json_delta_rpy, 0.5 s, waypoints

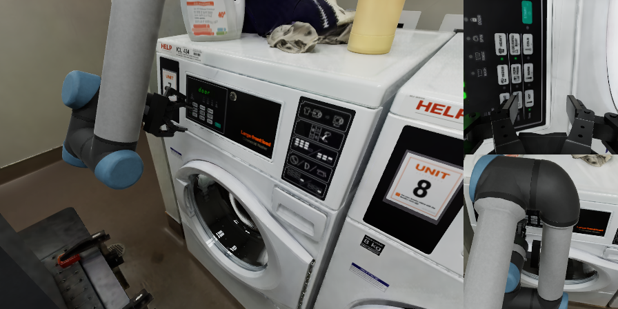R 512 128 -176, 84 -2 -53, -53 1 -85, 55. Camera 140 -415 140, 59 57 -57, 68 -73 -3

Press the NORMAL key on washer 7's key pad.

{"arm": {"position": {"x": 9.3, "y": 0.5, "z": -8.9}, "rotation": {"roll": 0.0, "pitch": 0.4, "yaw": 0.0}}}
